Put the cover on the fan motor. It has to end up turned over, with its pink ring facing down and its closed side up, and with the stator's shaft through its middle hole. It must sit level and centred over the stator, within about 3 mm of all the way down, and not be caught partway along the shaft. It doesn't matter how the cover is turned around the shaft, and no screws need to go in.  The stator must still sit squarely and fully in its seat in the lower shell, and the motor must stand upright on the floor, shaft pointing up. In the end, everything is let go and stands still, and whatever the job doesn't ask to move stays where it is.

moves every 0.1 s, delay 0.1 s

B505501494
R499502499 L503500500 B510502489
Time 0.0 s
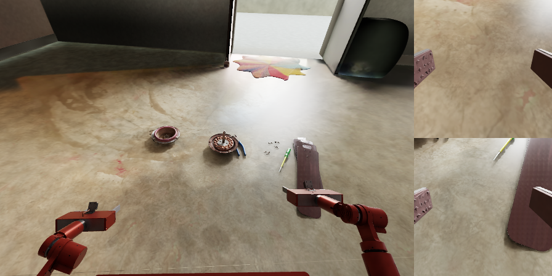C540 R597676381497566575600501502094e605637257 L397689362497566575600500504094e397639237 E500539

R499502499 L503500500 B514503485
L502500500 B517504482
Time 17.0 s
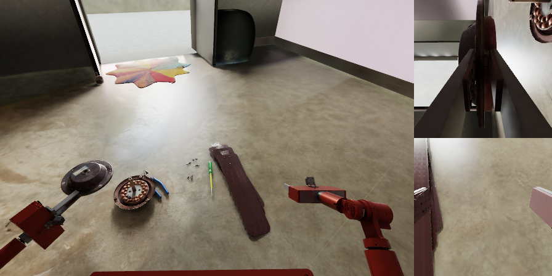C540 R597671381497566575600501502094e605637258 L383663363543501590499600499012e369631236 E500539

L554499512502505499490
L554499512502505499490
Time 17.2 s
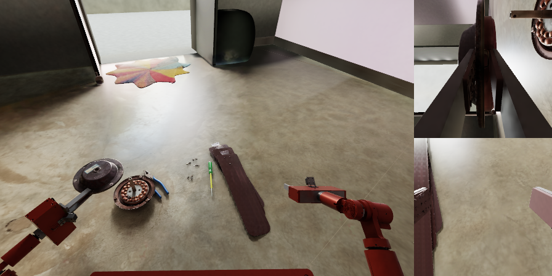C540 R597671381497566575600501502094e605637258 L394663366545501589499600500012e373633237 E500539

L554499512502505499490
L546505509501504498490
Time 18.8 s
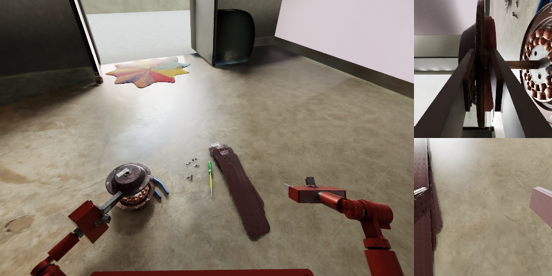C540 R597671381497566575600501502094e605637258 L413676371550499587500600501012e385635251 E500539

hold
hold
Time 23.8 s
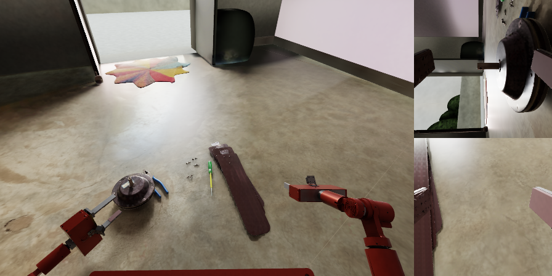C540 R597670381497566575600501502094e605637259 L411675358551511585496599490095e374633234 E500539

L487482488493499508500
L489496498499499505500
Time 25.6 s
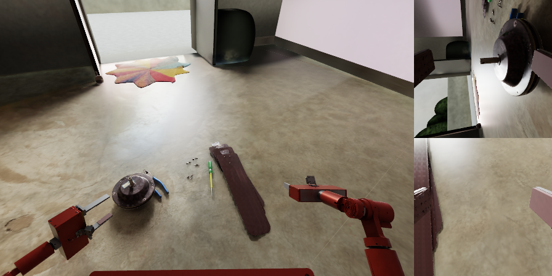C540 R597670381497566575600501502094e605637259 L408671354550521584489598482095e367629226 E500539

hold
hold
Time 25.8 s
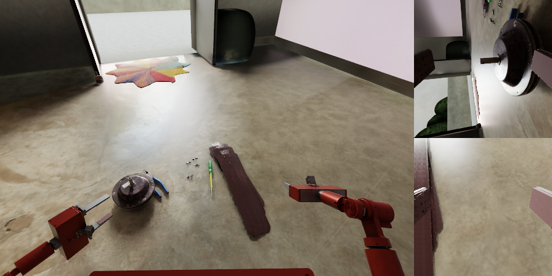C540 R597670381497566575600501502094e605637259 L408671354550521584489598482095e367629226 E500539

hold
hold
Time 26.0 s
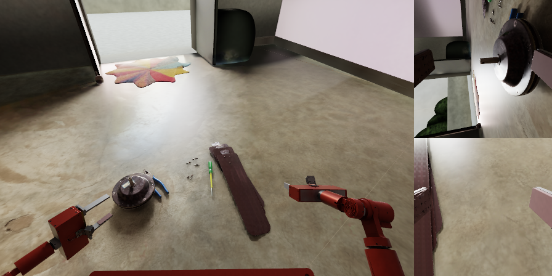C540 R597670381497566575600501502094e605637259 L408671354550521584489598482095e367629226 E500539

done
